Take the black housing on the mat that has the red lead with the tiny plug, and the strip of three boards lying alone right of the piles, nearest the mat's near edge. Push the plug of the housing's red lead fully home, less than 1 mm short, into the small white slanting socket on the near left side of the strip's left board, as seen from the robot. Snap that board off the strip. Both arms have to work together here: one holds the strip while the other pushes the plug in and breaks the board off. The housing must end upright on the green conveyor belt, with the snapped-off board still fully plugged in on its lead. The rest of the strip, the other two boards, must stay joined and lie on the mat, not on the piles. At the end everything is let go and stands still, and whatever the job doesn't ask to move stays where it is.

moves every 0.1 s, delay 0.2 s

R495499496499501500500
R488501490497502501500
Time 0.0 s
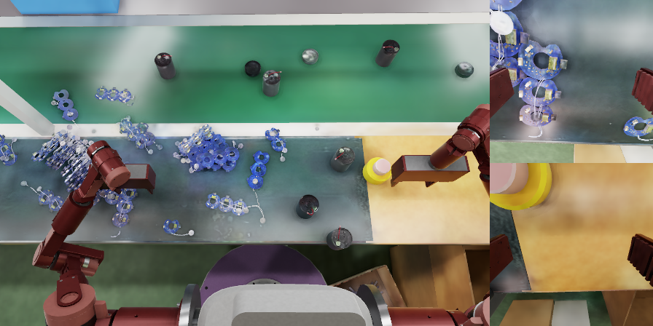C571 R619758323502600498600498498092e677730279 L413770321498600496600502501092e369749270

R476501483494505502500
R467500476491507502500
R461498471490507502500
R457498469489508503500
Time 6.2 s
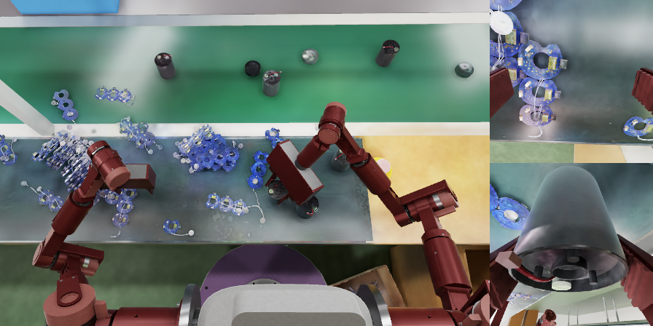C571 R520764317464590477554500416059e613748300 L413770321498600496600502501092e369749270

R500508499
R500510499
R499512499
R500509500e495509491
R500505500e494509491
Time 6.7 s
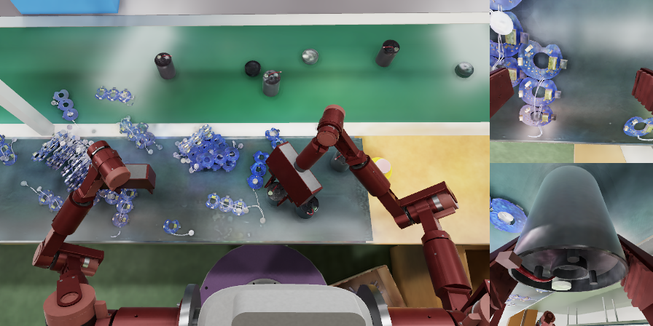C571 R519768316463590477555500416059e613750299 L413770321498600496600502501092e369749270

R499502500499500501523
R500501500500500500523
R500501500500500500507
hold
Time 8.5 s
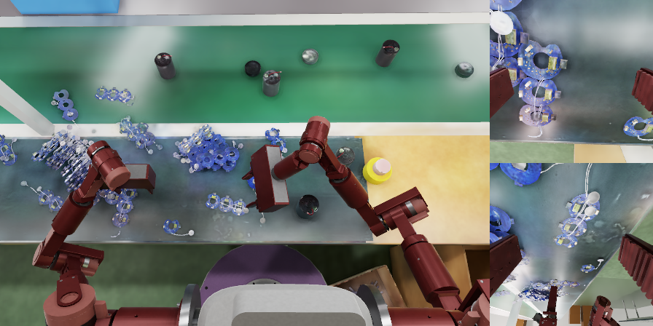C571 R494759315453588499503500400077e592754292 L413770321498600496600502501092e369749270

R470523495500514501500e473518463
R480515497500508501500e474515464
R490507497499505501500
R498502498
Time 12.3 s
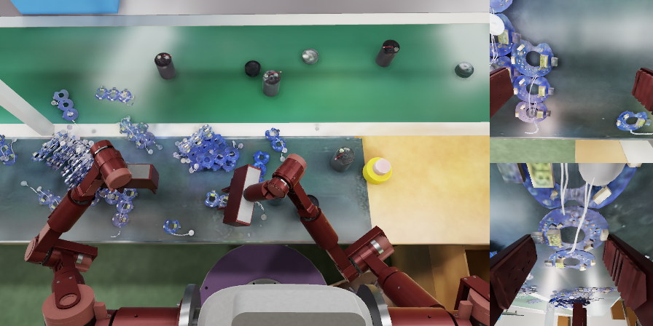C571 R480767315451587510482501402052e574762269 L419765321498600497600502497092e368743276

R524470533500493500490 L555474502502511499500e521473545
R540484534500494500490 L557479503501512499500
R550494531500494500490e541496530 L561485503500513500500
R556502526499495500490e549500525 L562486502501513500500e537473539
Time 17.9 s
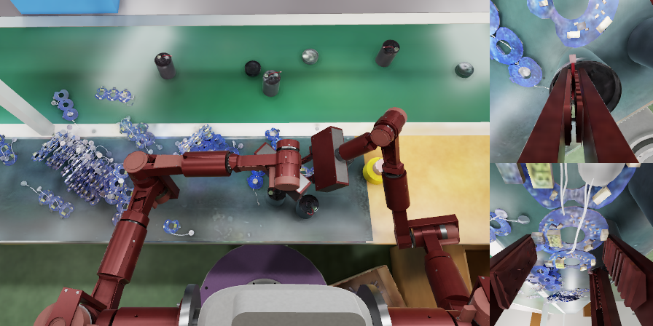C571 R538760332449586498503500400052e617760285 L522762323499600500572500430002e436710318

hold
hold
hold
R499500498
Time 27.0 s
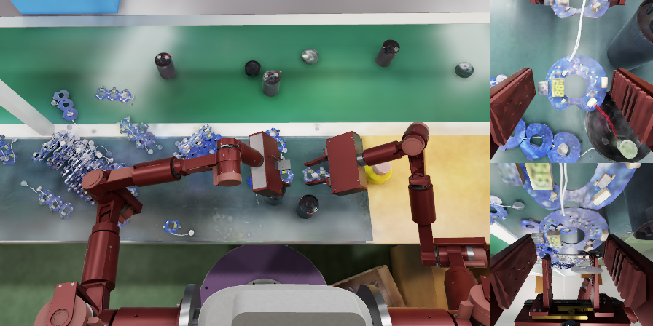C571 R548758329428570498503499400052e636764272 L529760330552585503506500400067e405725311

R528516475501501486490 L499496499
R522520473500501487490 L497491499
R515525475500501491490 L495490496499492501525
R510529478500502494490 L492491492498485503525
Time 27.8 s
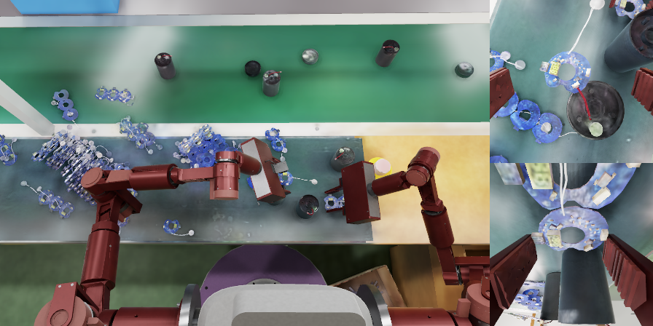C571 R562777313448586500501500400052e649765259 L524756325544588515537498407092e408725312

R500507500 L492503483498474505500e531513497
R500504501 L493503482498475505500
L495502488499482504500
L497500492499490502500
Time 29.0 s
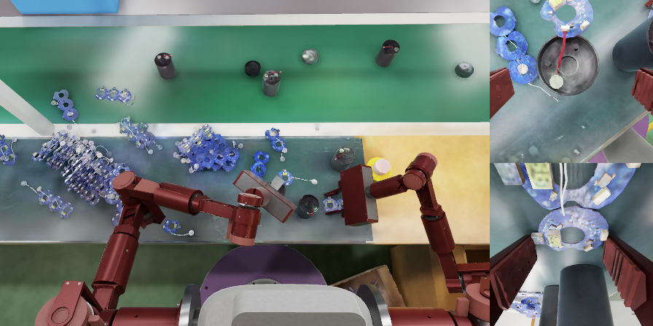C571 R563780312448586500501500400052e650766255 L519758316523593529578500437092e423730310

R500500500500500500510 L500518504
R500500500500500500500 L500500500
R500500500 L500500500
R500502500 L501505502
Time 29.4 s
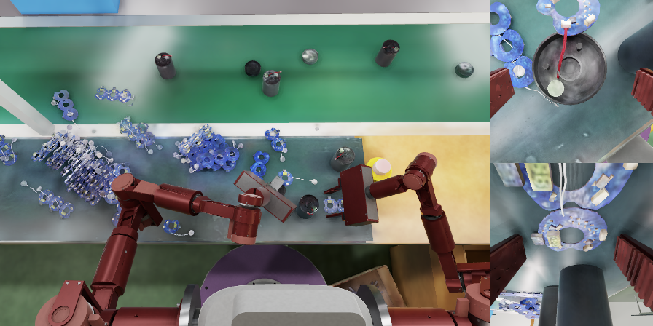C571 R563780312449586499501500400070e650766255 L519761317522593529578501437092e422731309

L500503500
hold
hold
R501497500 L500505502
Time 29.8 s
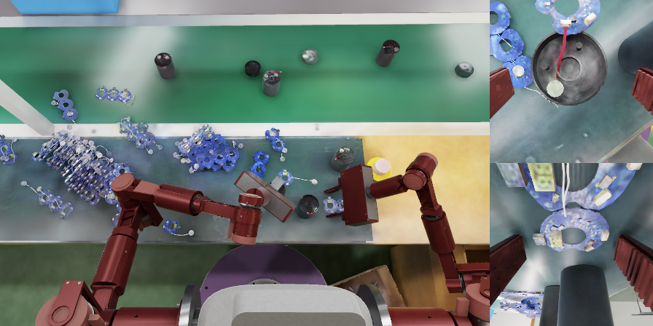C571 R563780313449586500501500400070e650765256 L519762317523593529578500437092e421731309

R502493500 L499511504
R508481501 L501517506
R513470501 L504522507
R519464502 L504517505e500513491
R523460503 L502510502e501512492
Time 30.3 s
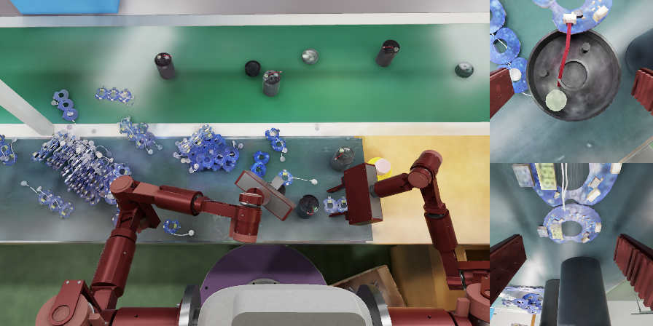C571 R566773312449586499501500400070e651764259 L520768319523593529578500437092e420733308

R518469503 L501505500500500500460
R511480502 L501501500500500500460
R505491500 L500500500500500500477
R502498500e505496503 L500500500500500500488
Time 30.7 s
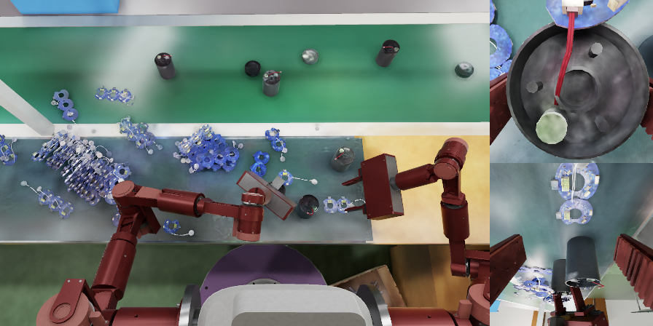C571 R574760313449586499501500400070e653760265 L521771320523593529578500438059e420736306

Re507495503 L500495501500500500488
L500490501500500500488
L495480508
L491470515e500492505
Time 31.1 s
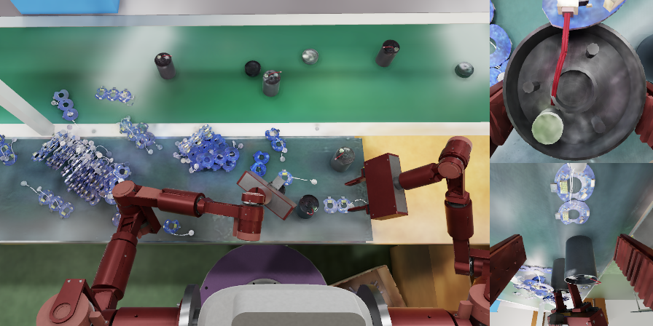C571 R574759313449586499501500400070e655759266 L521770320523593529578500438059e420735307

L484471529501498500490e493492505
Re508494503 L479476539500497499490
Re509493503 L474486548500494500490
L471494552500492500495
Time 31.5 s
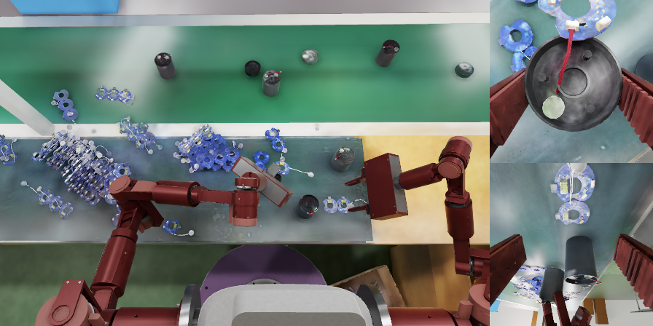C571 R574759313448586499501500400070e655758266 L515758331523593530579500439050e418732309

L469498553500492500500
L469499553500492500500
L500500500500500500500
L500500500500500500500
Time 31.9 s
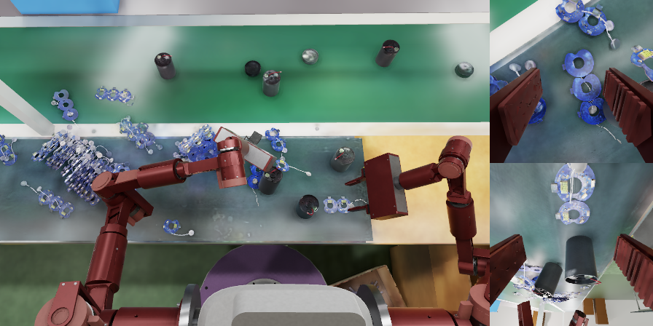C571 R574759313449586500501500400070e657757266 L502757354519593532586500448047e410728310

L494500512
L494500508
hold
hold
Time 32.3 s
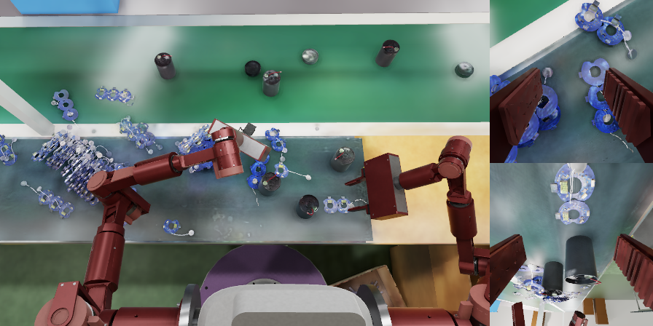C571 R574759313449586500501500400070e657757266 L501756355519593532586500449046e408727311

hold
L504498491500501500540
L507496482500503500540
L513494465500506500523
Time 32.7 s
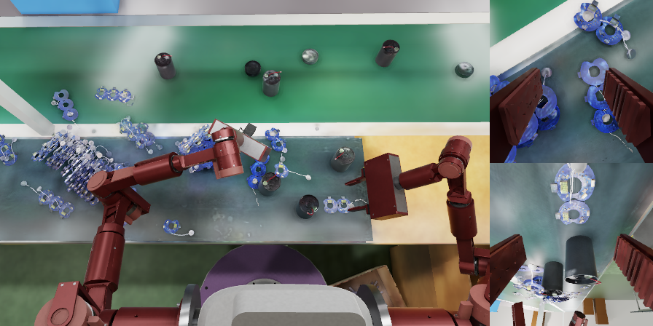C571 R574759313449586500501500400070e657757266 L502756353519593532585500448068e409728310

L518494451500507500506
L520501447500507500500
L520508447500507500500
L515509461500505500500
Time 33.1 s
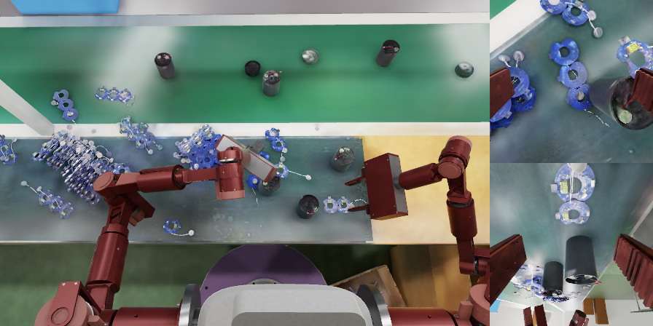C571 R574759313449586500501500400070e657757266 L509755335522593530580500440091e413730310

L510507475500503500500e512515491
L504503488e508511493
L501501497
hold
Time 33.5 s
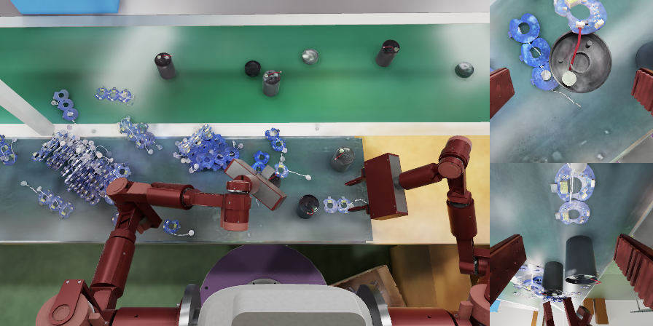C571 R574759313449586500501500400070e657757266 L514758322524593529576500436091e418734307

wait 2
L503507502
L505514505
L507523508
L508530510
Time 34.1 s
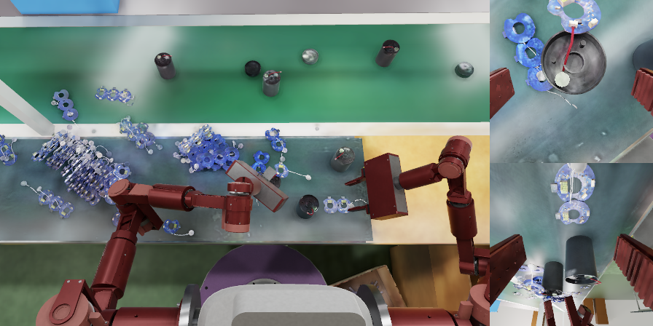C571 R574759313449586500501500400070e657757266 L515760323524593529577500436091e419736306

L506524507
L503515504e501511492
L501507502500500500460e502508494
L501502500499500500460
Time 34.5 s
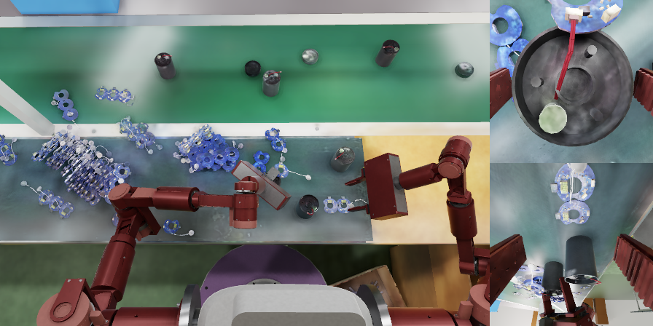C571 R574759313449586500501500400070e657757266 L517770327524593529577501436091e418739304

L500500500500500500477
L500500500500500500485
L500500500500500500485
L500500500500500500486
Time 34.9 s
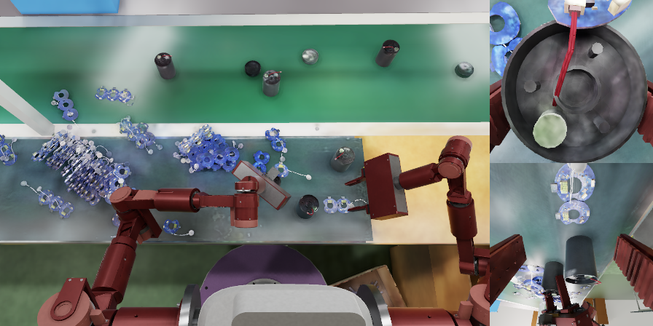C571 R574759313449586500501500400070e657757266 L517771327524593529577500436061e418740303

L499495500
L500489501
L495479510
L490470518
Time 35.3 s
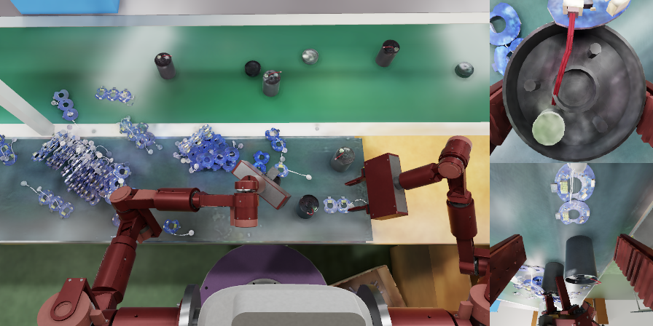C571 R574759313449586500501500400070e657757266 L517769327524593528577500436060e418739304

L483472532500497500490
L476477543500495500490e488488507
L471487551501493500490e484492504
L469496554500491500490
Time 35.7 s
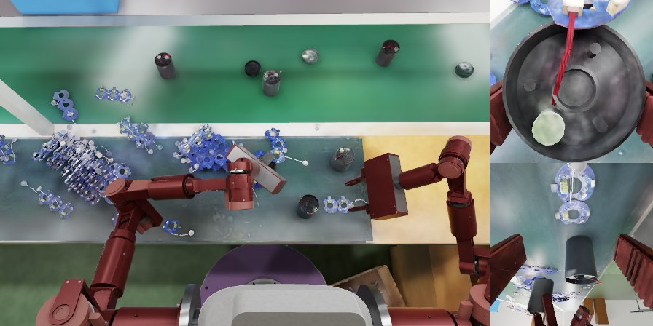C571 R574759313449586500501500400070e657757266 L510757340523593529579500438060e416733308

L468499556500490500490
L468500557500490500490
L467501556500490500490
L467500556500489500490
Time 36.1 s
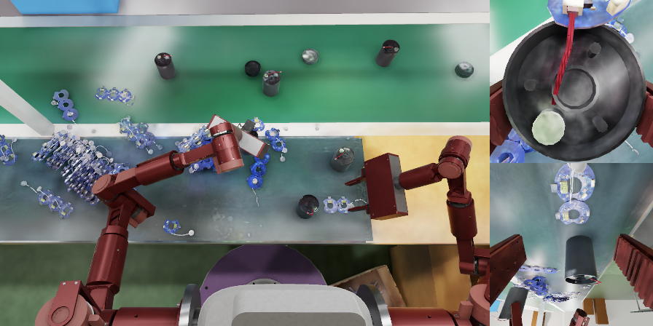C571 R574759313449586500501500400070e657757266 L497757364518593532587500450060e410729310

L469504555500491500490
L470509553500492500490
L473516546500494500490
L477522540
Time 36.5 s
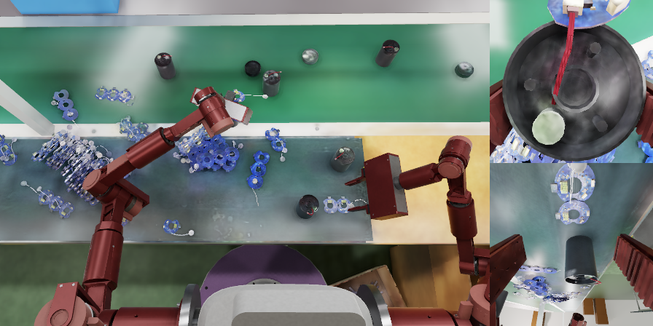C571 R574759313449586500501500400070e657757266 L483759388513593534593500463060e406725312

L485519527
L491513515
L496506507
L499501501
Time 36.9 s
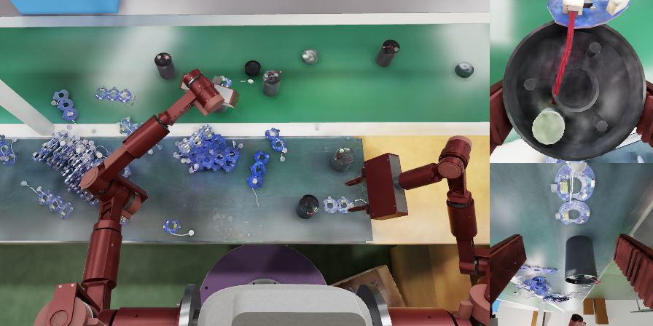C571 R574759313449586500501500400070e657757266 L475766401513593535594500466060e406724312

hold
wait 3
L500505500
L500509500
L500512500
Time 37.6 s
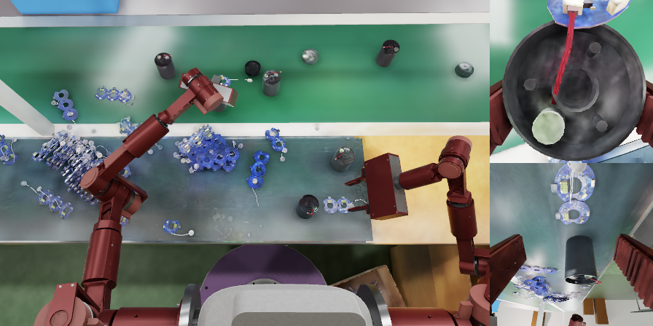C571 R574759313449586500501500400070e657757266 L475767401513593535594500466060e406724312

L500513500
L500510500
L500506500
L500502500500499500525
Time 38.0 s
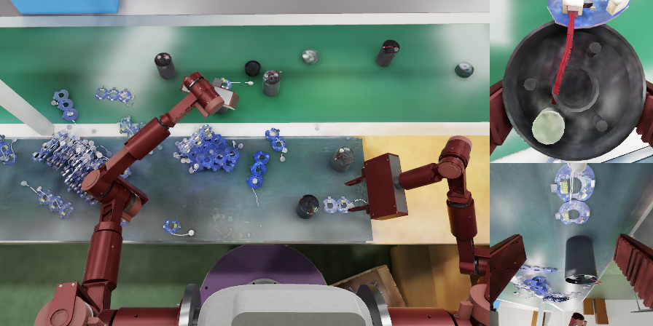C571 R574759313449586500501500400070e657757266 L476772401513593535594500465060e406726311

L500501500500499500525
L500501500500500500509
hold
hold
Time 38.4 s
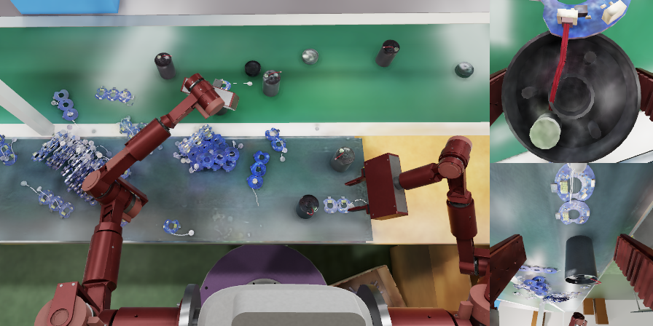C571 R574759313449586500501500400070e657757266 L476772401513593535594500466084e406726311

hold
L499496498
L499493497
L498484495
L497477492
L497469491
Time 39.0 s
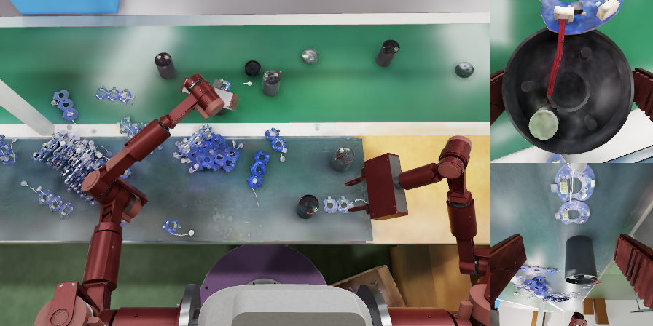C571 R574759313449586500501500400070e657757266 L475769400513593535594500465084e405725311

L496465491
L497472494
L498480496
L499490498
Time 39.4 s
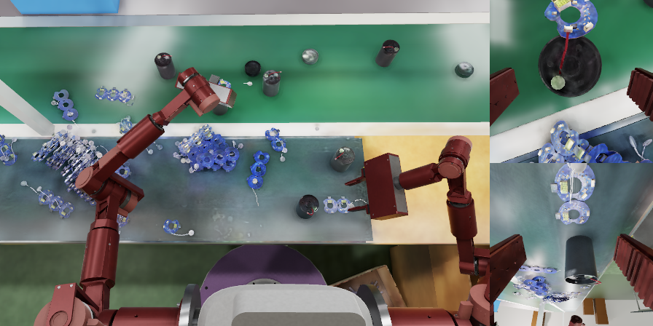C571 R574759313449586500501500400070e657757266 L474756396513593535594500465084e403722312

L500497499
hold
hold
hold
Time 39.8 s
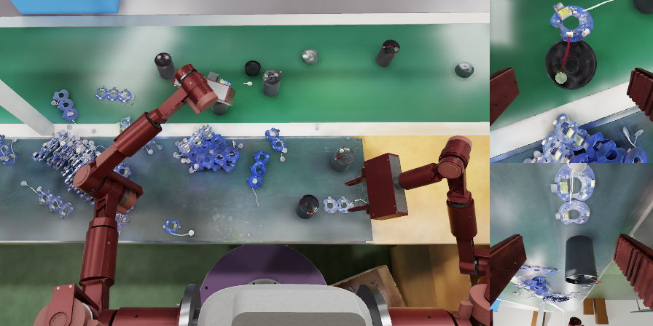C571 R574759313449586500501500400070e657757266 L474754395513593535594500465084e403720313

hold
hold
hold
hold
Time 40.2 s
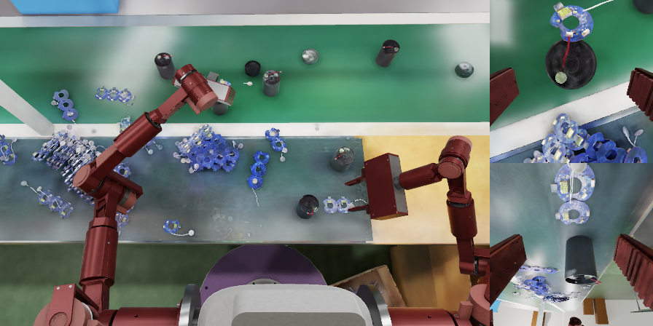C571 R574759313449586500501500400070e657757266 L474754395513593535594500465084e403720313

hold
hold
hold
hold
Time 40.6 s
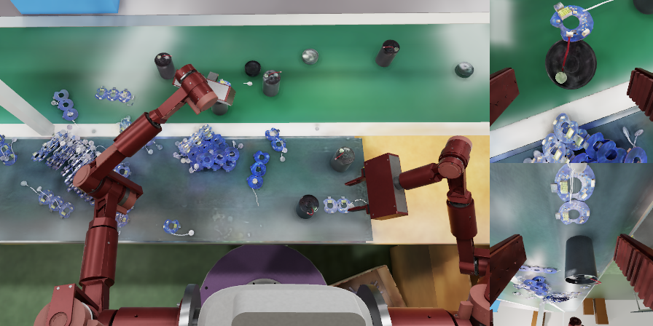C571 R574759313449586500501500400070e657757266 L474754395513593535594500465084e403720313

hold
hold
hold
hold
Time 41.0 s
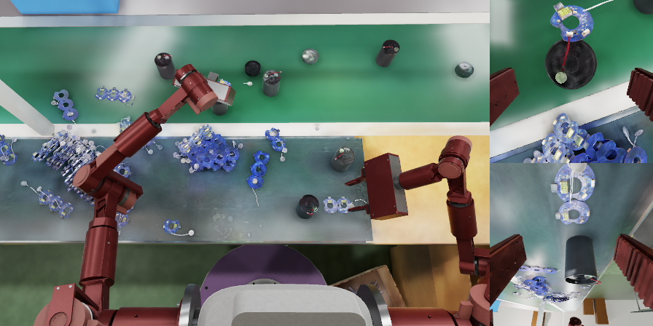C571 R574759313449586500501500400070e657757266 L474754395513593535594500465084e403720313

done
